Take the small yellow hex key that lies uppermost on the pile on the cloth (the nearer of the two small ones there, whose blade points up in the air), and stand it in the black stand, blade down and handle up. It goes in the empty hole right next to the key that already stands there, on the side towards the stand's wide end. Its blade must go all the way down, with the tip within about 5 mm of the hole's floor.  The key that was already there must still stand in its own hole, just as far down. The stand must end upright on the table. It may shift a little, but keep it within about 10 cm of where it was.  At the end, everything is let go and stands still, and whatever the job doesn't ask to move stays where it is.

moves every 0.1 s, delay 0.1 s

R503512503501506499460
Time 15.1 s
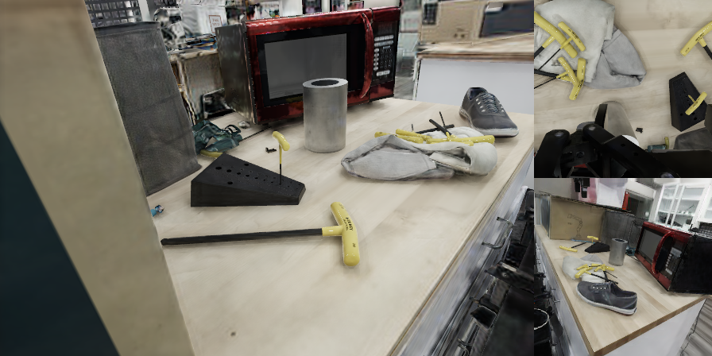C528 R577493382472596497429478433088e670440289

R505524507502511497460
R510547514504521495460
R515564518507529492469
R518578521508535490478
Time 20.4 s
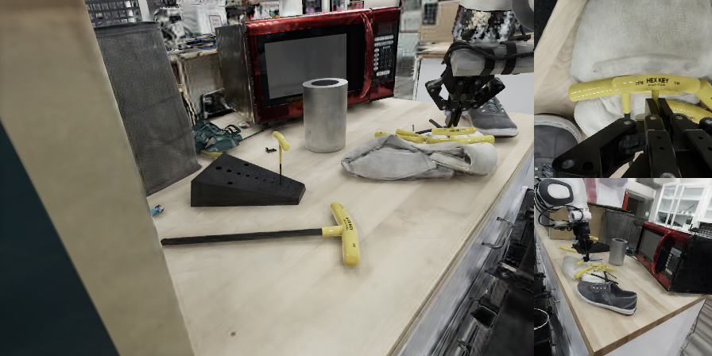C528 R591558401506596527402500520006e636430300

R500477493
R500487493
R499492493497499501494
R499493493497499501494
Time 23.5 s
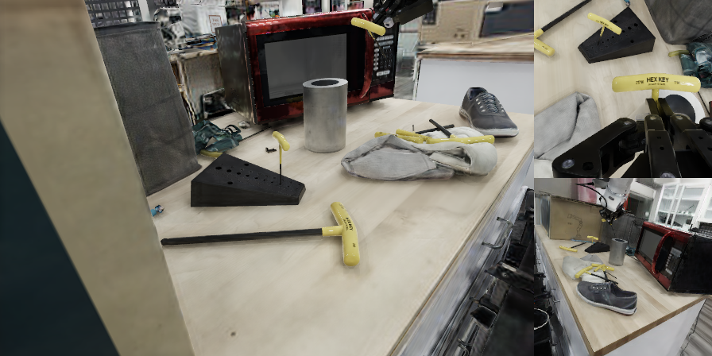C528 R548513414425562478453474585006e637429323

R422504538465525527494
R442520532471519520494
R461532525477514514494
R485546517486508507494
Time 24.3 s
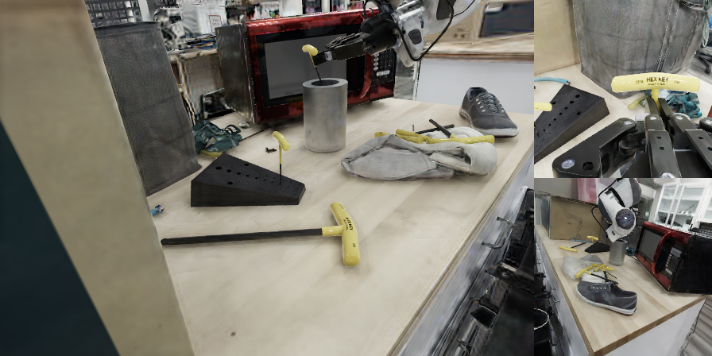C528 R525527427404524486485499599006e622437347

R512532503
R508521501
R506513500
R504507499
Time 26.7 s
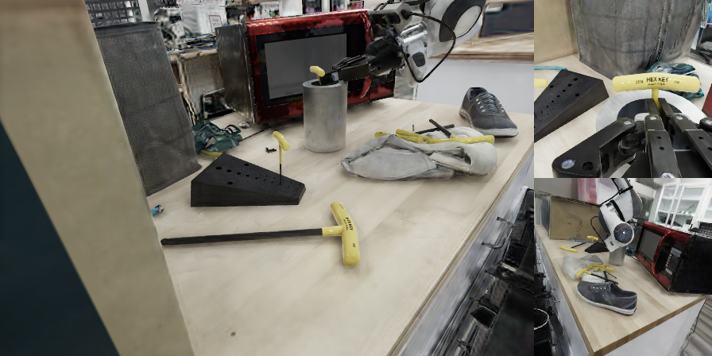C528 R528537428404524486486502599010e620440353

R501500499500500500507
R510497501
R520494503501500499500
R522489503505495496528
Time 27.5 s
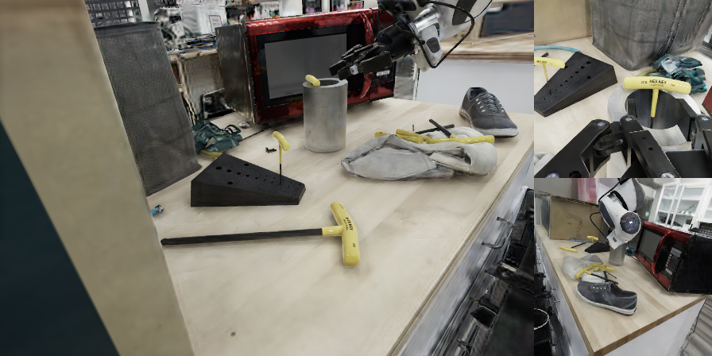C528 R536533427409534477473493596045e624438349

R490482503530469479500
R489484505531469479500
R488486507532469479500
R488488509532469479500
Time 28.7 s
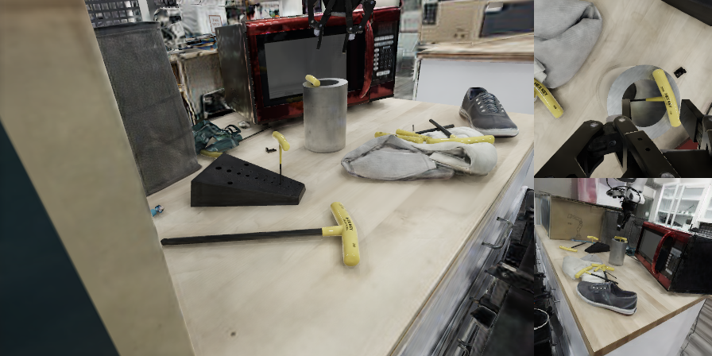C528 R533522425479596483403483519050e618436341

R476503507522474487500
R478504507519477489500
R479504506515480491500
R483504506509486495500
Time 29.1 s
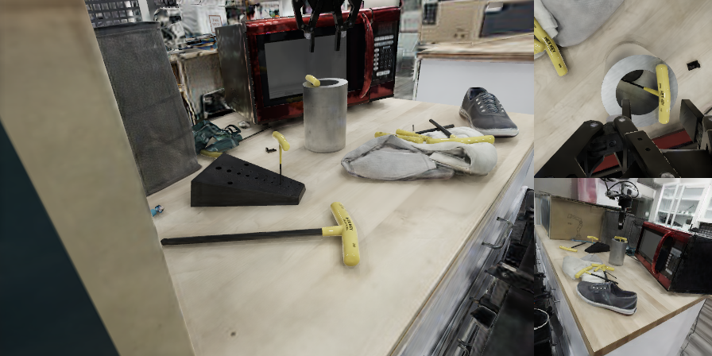C528 R530522425497600501400497495050e615436338

R486505506505491498500
R488505507502493500500
R488506507501494501500
R488506506501495501500
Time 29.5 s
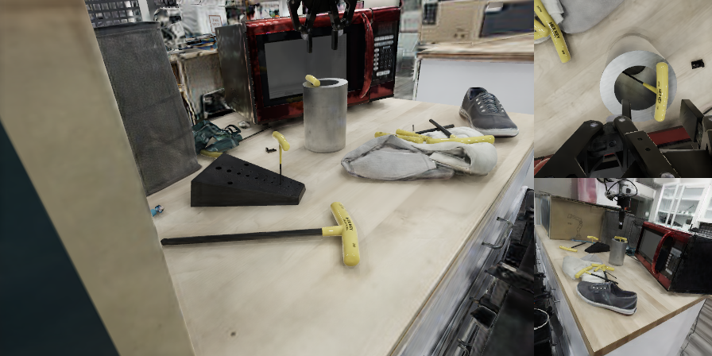C528 R529522425500600506401501489050e614436338

R488506506501496501500
R489505505501497501500
R491503503
R494501501
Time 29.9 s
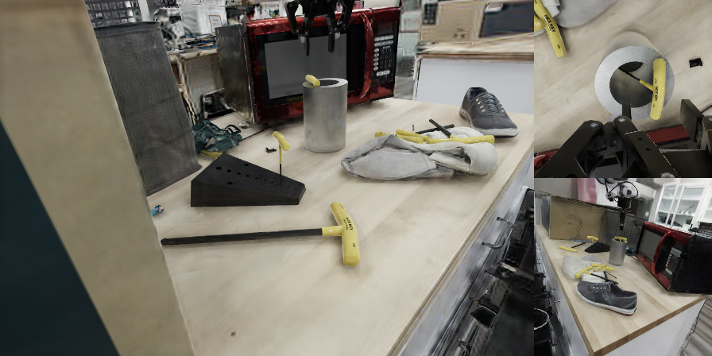C528 R527523426499600507401500486050e613436338

R497499500
R499498500
hold
hold
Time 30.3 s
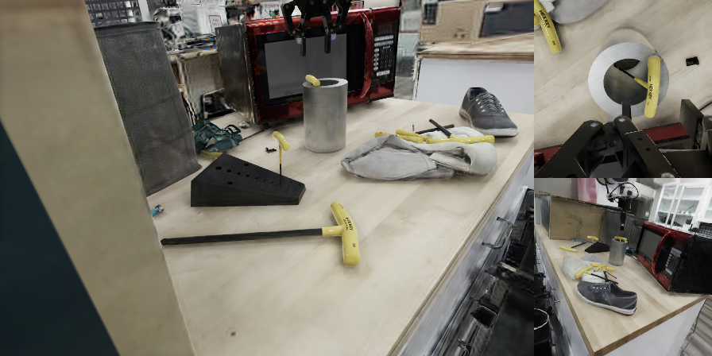C528 R526523427499600507401500485050e612437339

R502500498
R501500498
R501500498
R501500498
R501500498
R501500498
R497508498499500493476
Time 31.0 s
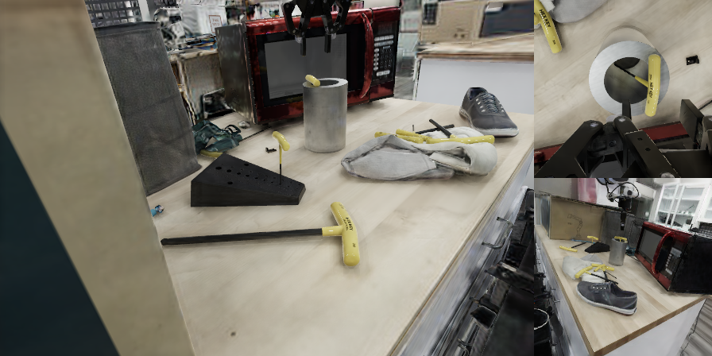C528 R526523427499600507401500485050e612437339

R493516499500500485476
R490524502501500481478
R487529507502501479488
R491530510502501484500
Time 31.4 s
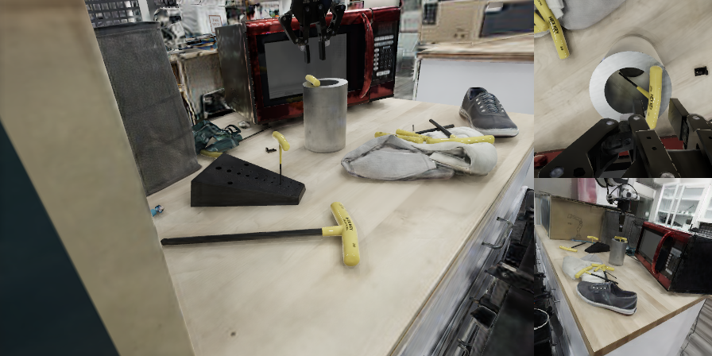C528 R525527424509599506402510483027e607440341

R496529513502502490500
R502519513502502494500
R505510511502503496500
R504502509503502497500
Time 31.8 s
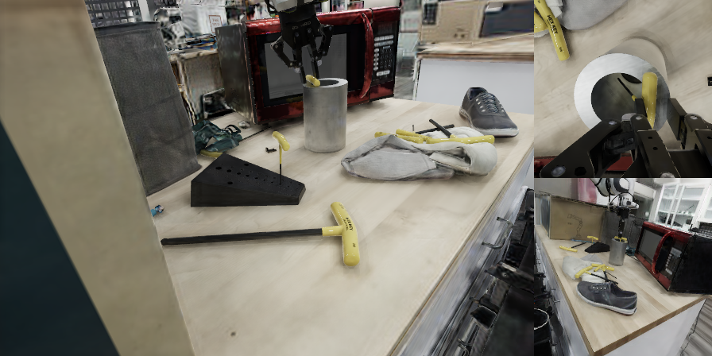C528 R523536425519598505403519483026e600445345

R502499507503502498500
R502499506503502498500
R502500505503502498500
R502500505503502498500
R502500505503502498500
R502500505503502498474
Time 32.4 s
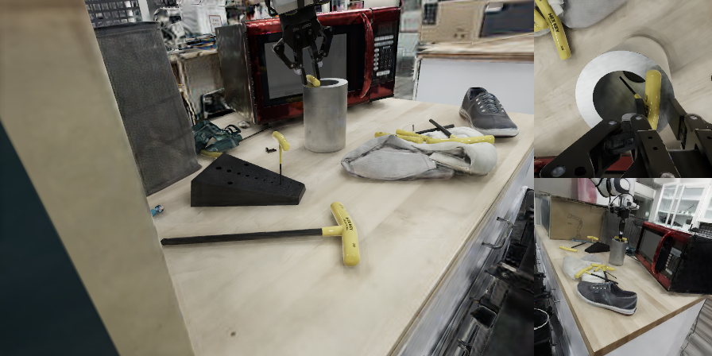C528 R523537426519598506404520483026e600445345

R502500505503502498474
R501501504502501499476
R500501502501501499485
R499501501500500500487
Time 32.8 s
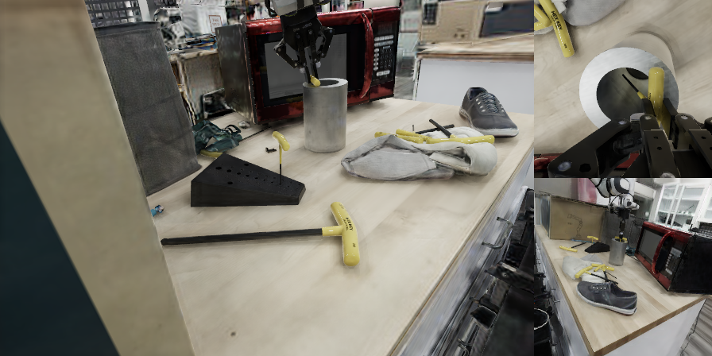C528 R524537427521598507404522485013e600445345

R499501501500500500487
R499501500500500500487
hold
hold
hold
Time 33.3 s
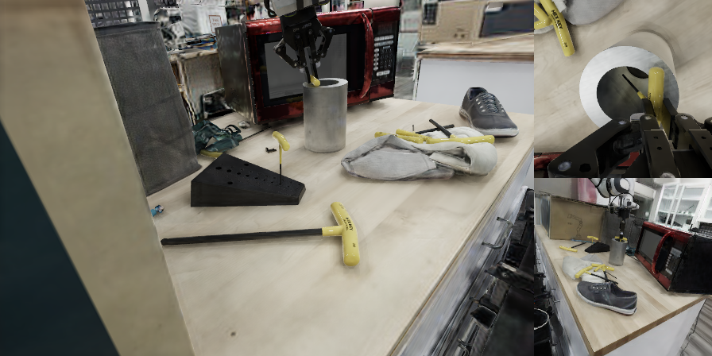C528 R524537427521597508404522485013e599445345

hold
R498491500
R497481499
R496463499
R496447498
R496438497
R497435496
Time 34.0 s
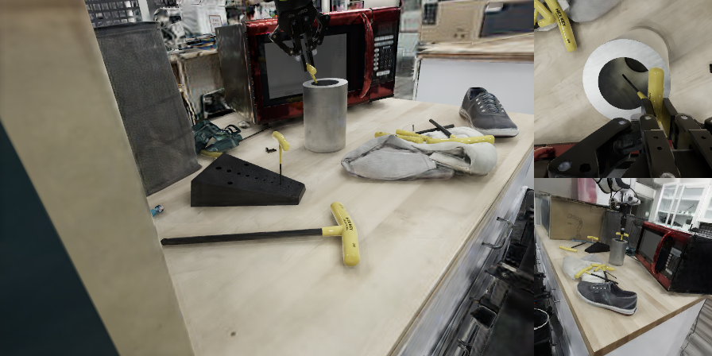C528 R522528428521597508403522486013e599446345

R498445495
R499456495
R501473495
R502485496498497499490
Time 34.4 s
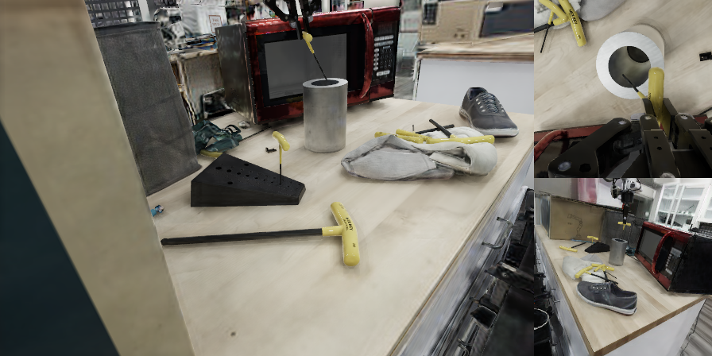C528 R520513428521597509403522487013e599445345

R502493496498497499490
R502496496498497499490
R501496496498497500490
R501496496498497500490
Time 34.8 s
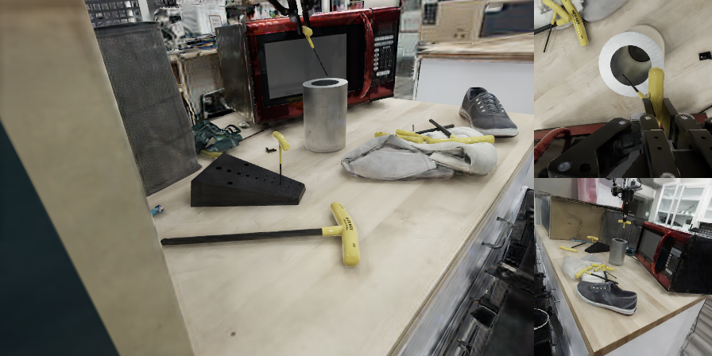C528 R521511428521597508403522487013e599446345

R501495497
R501496497
R501498498
R501499498
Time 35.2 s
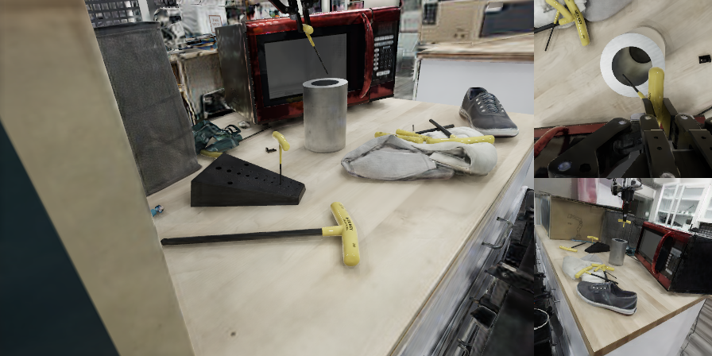C528 R521510427521597508404522484013e599446345

hold
hold
hold
hold
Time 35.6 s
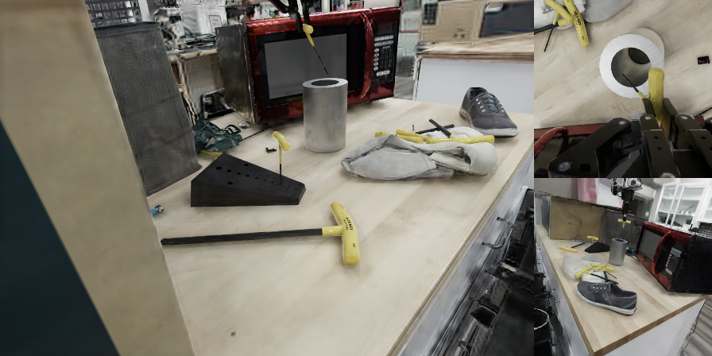C528 R521510427521598507404522484013e599446345

R500500494499493501490
R499500490499486501490
R497500480497474503490
R495501473497464505490
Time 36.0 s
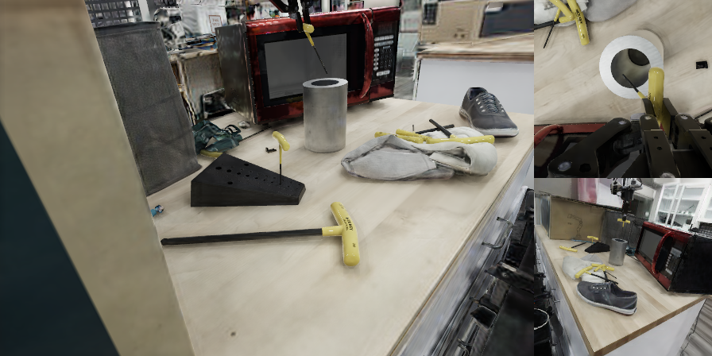C528 R520510426520598507405522476013e600445344

R494501464495453507490
R495501459495446508490
R497501455494442509490
R498502455494441509490
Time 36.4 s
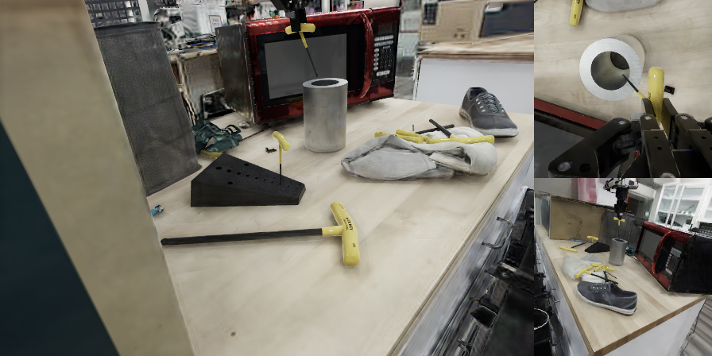C528 R517510416511599508426514434013e605440339

R497503456494440508490
R495504458494440508490
R487507461494440505490
R479510465494440502490
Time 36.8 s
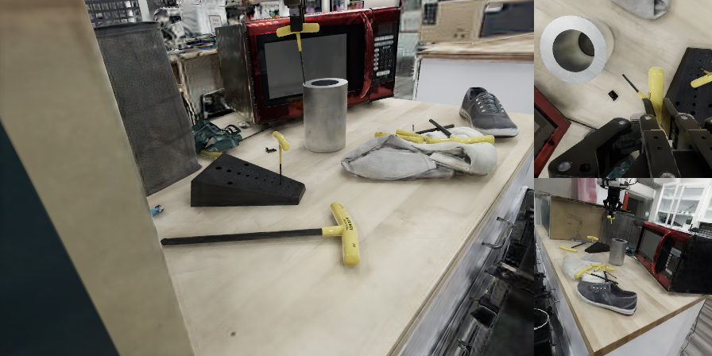C528 R515509403501600502479502402013e612435333

R472512468494440500490
R468513469493440497490
R465513471492440496490
R461512474492440496490
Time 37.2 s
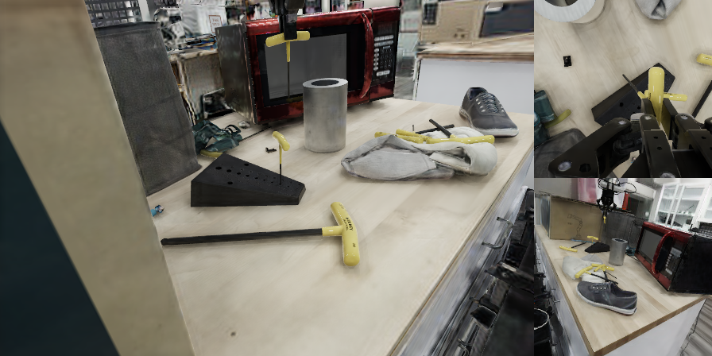C528 R509512391503600496540495409013e610436333

R459512475492441495490
R458511477492441495490
R465515482494444495490
R472518486496447495490
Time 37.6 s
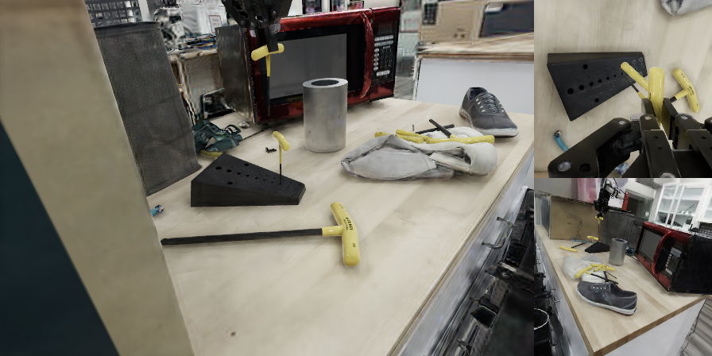C528 R500515380512599490585485450013e601442337

R483525491498451494490
R492528493500453494490
R497531496500461495490
R501532497501469496490
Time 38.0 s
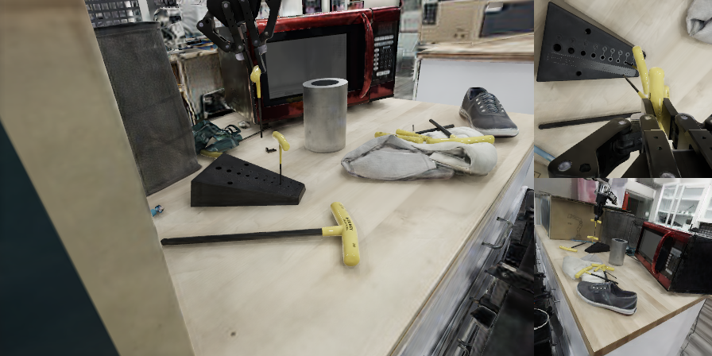C528 R496523374522597495597478499013e593447338

R503532501501481498490
R503533505502489500490
R500524506502495502490
R498515507502497502490
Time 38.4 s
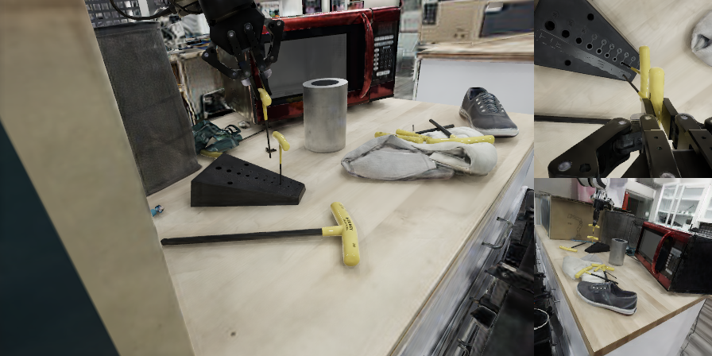C528 R498531373527596499595473518013e591448338

R497507507503498503490
R495504508503499503490
R495503507503499503490
R496503507503499503490
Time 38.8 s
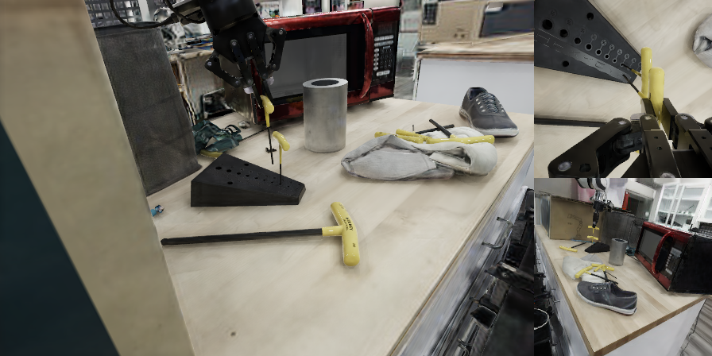C528 R498533373527596499594473519013e592448338

R497503505502499502490
R499502502
hold
hold
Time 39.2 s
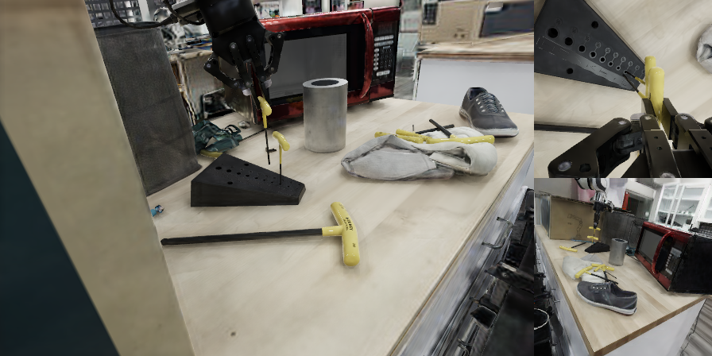C528 R497534375526597501595475520013e592448339

hold
R501498500
hold
hold
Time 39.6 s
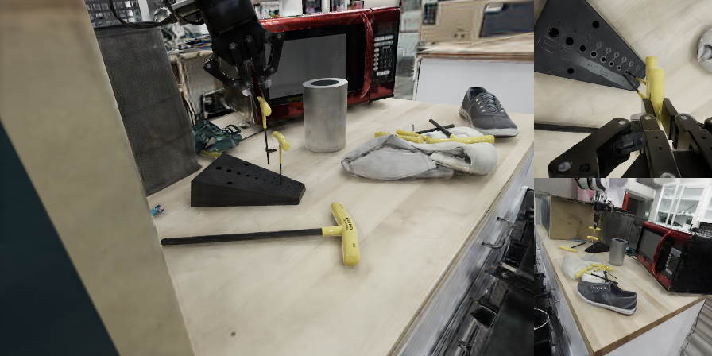C528 R497534374525597501595475520013e592448339

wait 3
R500504500
R501507500
R501510500
R500512501
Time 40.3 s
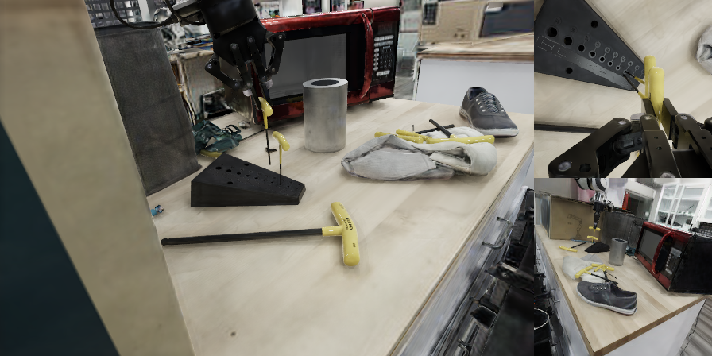C528 R497535374526597501595475520013e592447339

R500512501
R499512501
R499513501
R498514501
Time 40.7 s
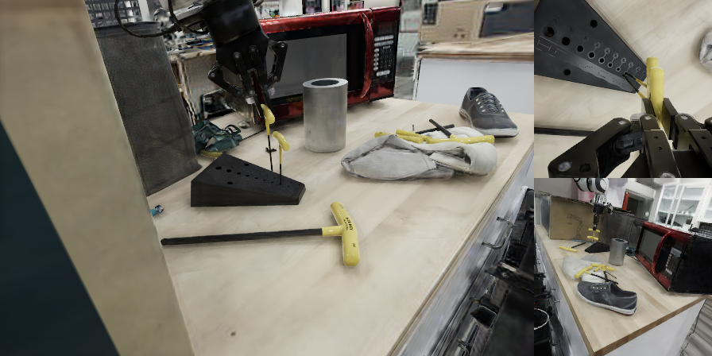C528 R498538374526597501595475520013e592447339

R498515501
R497516502
R497513502
R496509502
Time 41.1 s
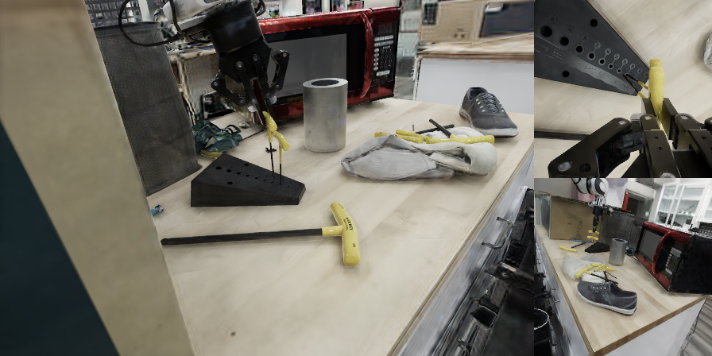C528 R499541374525597501595475521013e592447339

R496506502
R495505502
R495504502
R495504502
R495504502
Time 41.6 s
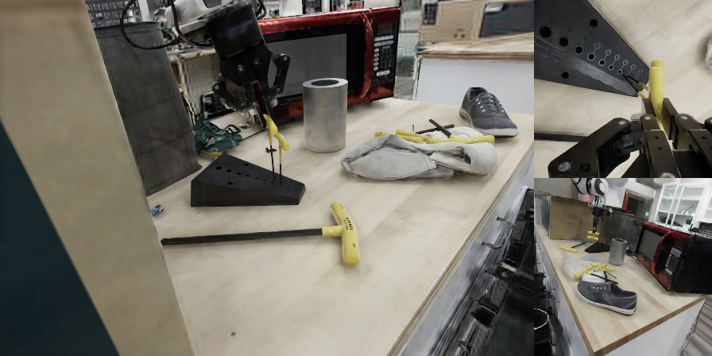C528 R499542374525597501595475520013e592448339

R496503502
R496501502
R497500501
R497499501
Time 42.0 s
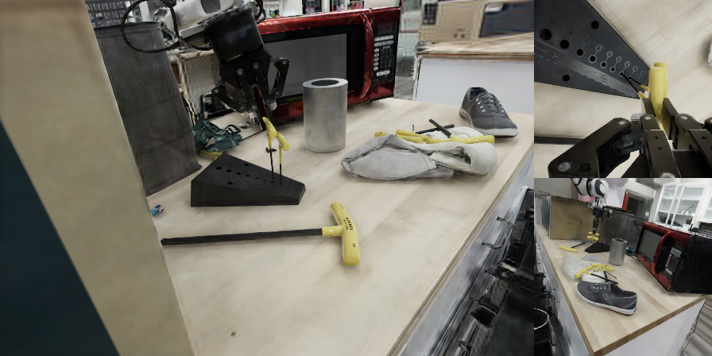C528 R498544374525597501595475520013e592448339

R498498500
hold
hold
hold
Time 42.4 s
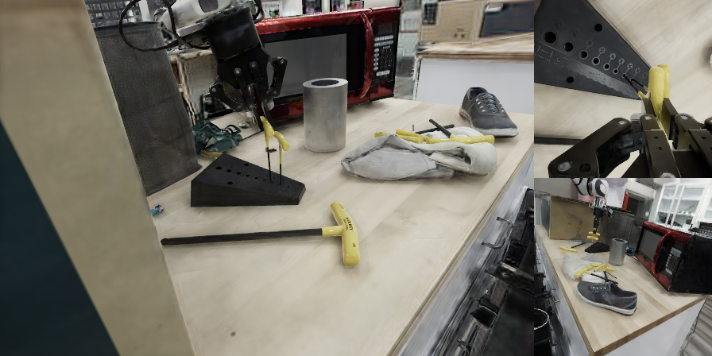C528 R497543375525597502595476519013e591448340

R502500499
R502500499
R502500500
R502500500
R502499499
R502499499
hold
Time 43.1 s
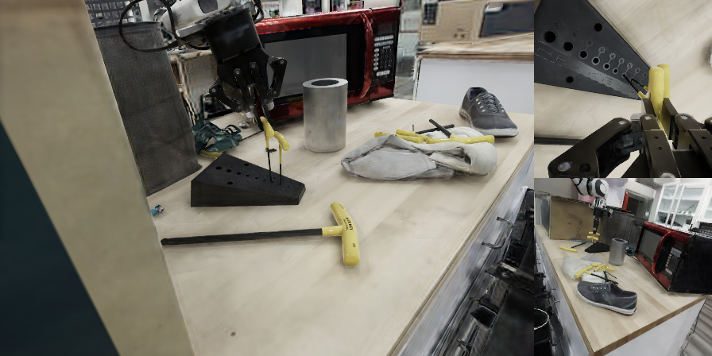C528 R497543375525597502595475520013e591449340

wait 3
R500502500
R499506499
R499506499
R499505499
R499504500
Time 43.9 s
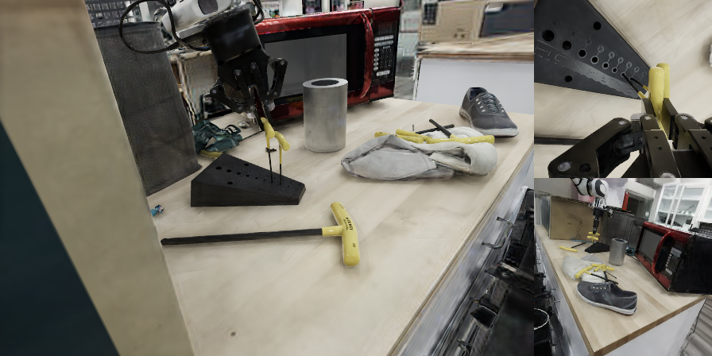C528 R497544374526597501595475520013e591449340

R499503500
R499503500
R499503500
R499503500
R499502501
R499502501
R499502501
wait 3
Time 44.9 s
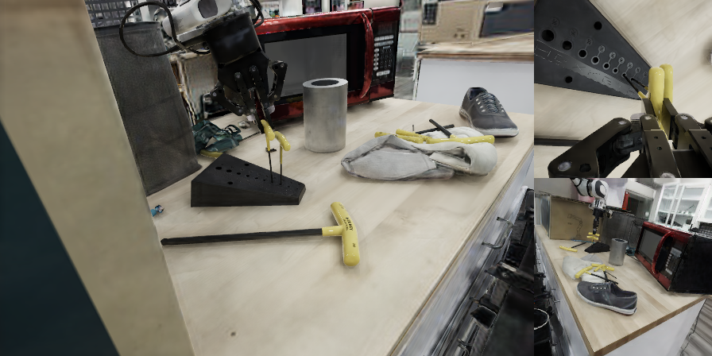C528 R497545374526597501595474520013e591449340

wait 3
R500501500
R500503500
R500505500
R500506500
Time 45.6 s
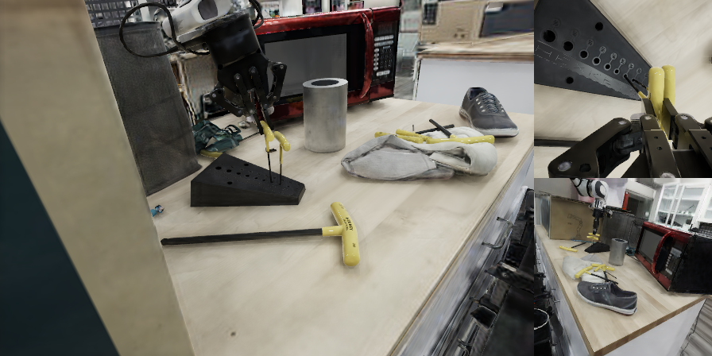C528 R497545374525597501595475520013e590449340

R500506500
R500505500
R501504500
R501502500
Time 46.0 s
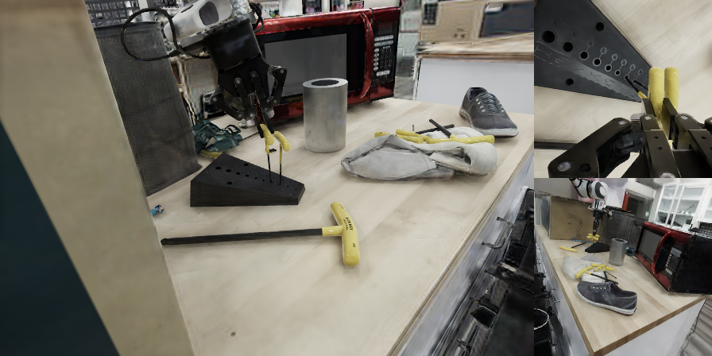C528 R497547374525597502595475520013e590449340

hold
hold
hold
R501500500500501499514
R501500500500501499508
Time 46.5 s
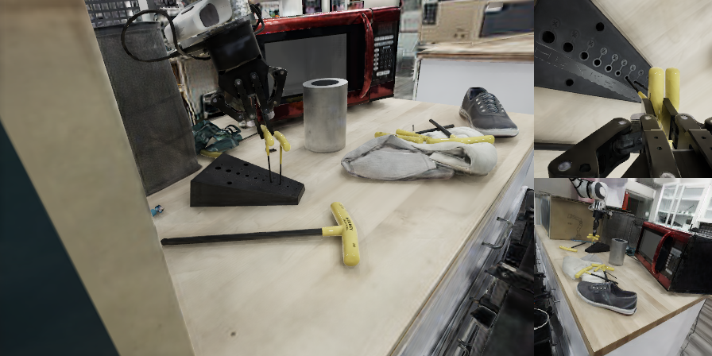C528 R497547375525597502595475520013e590449340

R501500500500500499508
R500499500
R498488499
R496477499
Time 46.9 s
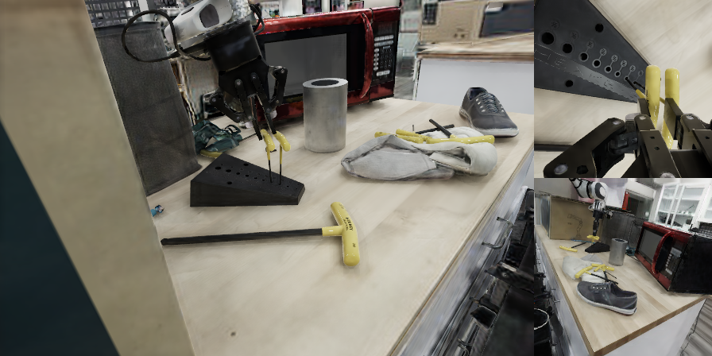C528 R497547375525597502595475519021e590449340

R501461496500500499539
R507448493500500499539
R512448491499500499537
R514452489499499500528
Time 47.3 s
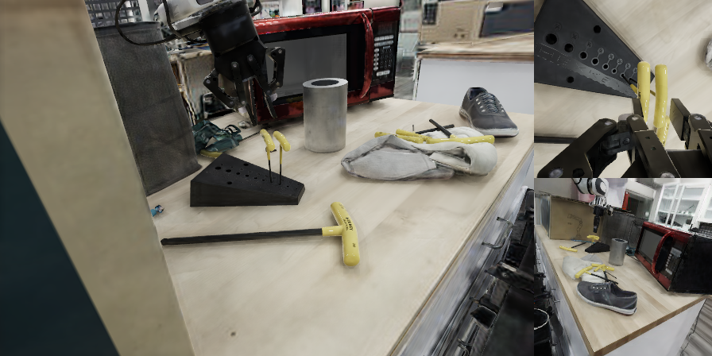C528 R497539375525597503595474518036e591448339

R512467490498499500520
R509481490497499500511
R507492491496499499500
R506498491496499499500
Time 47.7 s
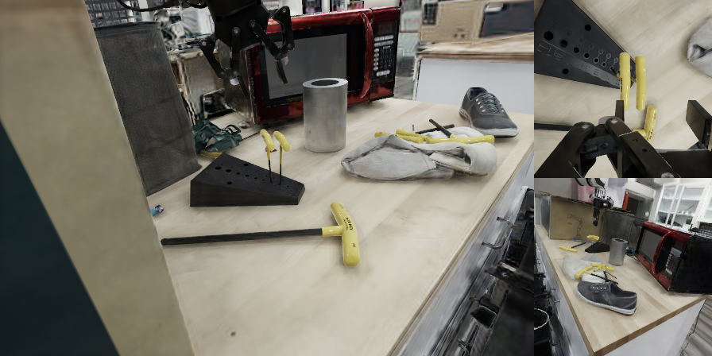C528 R499529375525597505595475517060e595445337

R505498492496499499500
R505498492496499499500
R504497494497499499500
R503497496
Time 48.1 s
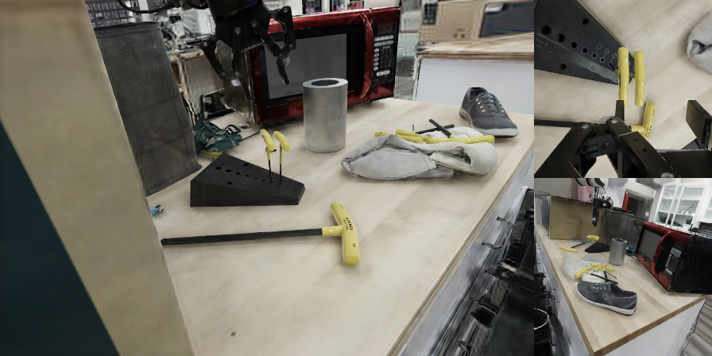C528 R500530373526597502595474518060e595445337

R502497498
R501497499
R501498500
hold
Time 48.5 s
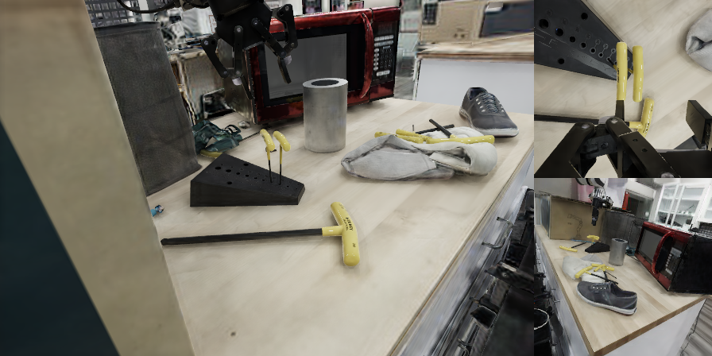C528 R500529372526597501595474519060e595445337

hold
hold
hold
hold
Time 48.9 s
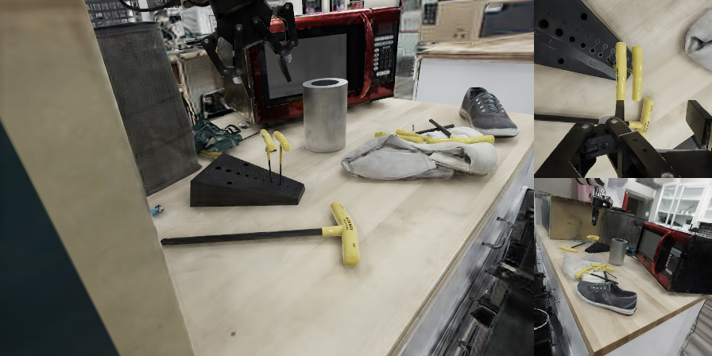C528 R500529372526597501595474519060e595445337

hold
hold
hold
hold
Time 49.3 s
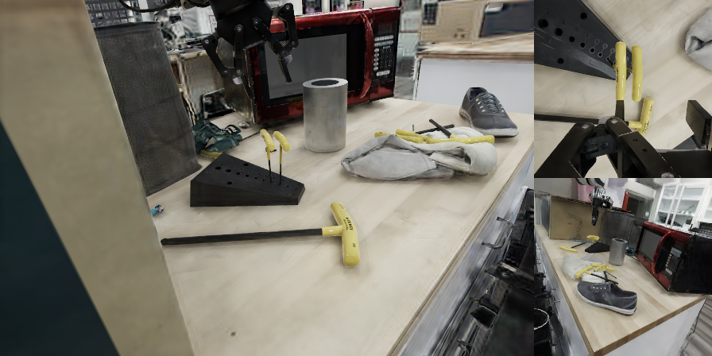C528 R500529372526597501595474519060e595445337

hold
hold
hold
hold
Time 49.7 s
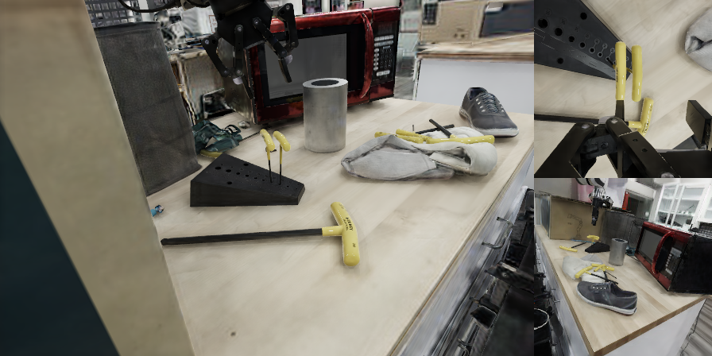C528 R500529372526597501595474519060e595445337

done
